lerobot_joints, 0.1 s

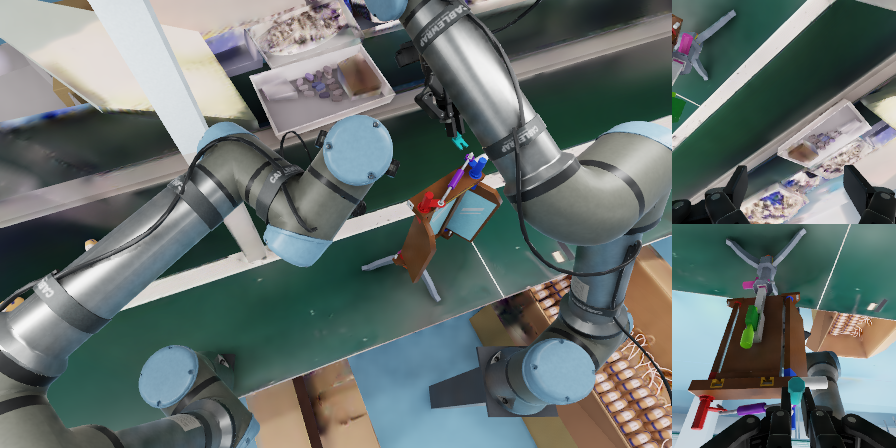R joints -52 -117 -37 -158 100 6, 406 -181 460, -60 -28 -75, 47 -88 -4, 13. L joints -133 -79 -99 -62 112 167, 362 8 441, 59 -2 -81, 32 92 22, 88. Camera -80 39 1008, 46 1 -89, -1 -100 -2
{"right_j1.pos": -51.8, "right_j2.pos": -116.9, "right_j3.pos": -37.1, "right_j4.pos": -157.7, "right_j5.pos": 99.5, "right_j6.pos": 6.0, "right_grip.pos": 15, "left_j1.pos": -132.8, "left_j2.pos": -79.3, "left_j3.pos": -98.7, "left_j4.pos": -61.7, "left_j5.pos": 112.3, "left_j6.pos": 166.7, "left_grip.pos": 100}

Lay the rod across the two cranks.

{"right_j1.pos": -50.3, "right_j2.pos": -116.7, "right_j3.pos": -36.6, "right_j4.pos": -158.9, "right_j5.pos": 98.6, "right_j6.pos": 6.8, "right_grip.pos": 0, "left_j1.pos": -132.8, "left_j2.pos": -79.3, "left_j3.pos": -98.7, "left_j4.pos": -61.8, "left_j5.pos": 112.3, "left_j6.pos": 166.7, "left_grip.pos": 100}
